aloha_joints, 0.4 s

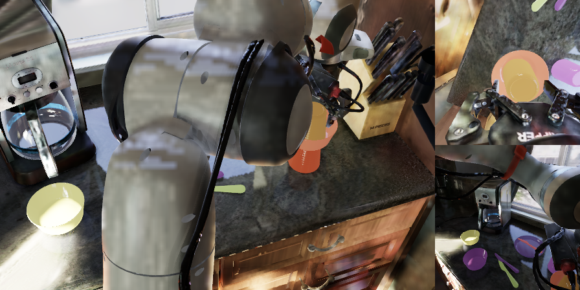R joints -26 20 -18 -100 7 120 13, 480 -433 151, 0 0 -100, 87 50 0, 87. Camera -201 -12 860, 67 -20 -72, -29 -96 0
[-0.462, 0.345, -0.307, -1.754, 0.130, 2.096, 0.222, 0.99]

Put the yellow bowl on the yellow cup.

[-0.448, 0.293, -0.319, -1.710, 0.112, 2.003, 0.239, 0.95]
